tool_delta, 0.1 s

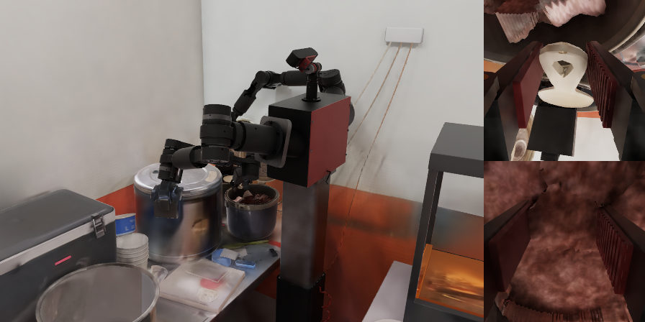R -97 951 2148, -3 100 7, 86 0 51, 42. L -14 813 1865, -16 69 71, -93 13 -34, 31. Camera 1045, 0 34 94, 100 0 0

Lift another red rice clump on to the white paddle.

R499499489500500500501 L500500500500500500469
